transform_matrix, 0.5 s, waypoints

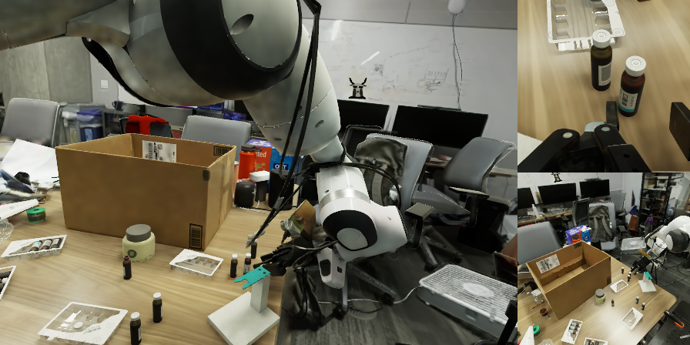R 597 -228 47, 19 80 -57, 97 -23 0, 37. Camera 27 -302 449, 95 17 -27, 20 -97 9
matrix: 0.136 0.973 0.187 0.597 0.555 -0.231 0.799 -0.228 0.821 -0.004 -0.572 0.047; gripper: 0.037

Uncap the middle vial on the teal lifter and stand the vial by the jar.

matrix: 0.117 0.980 0.160 0.600 0.586 -0.198 0.786 -0.197 0.802 0.001 -0.597 0.023; gripper: 0.038
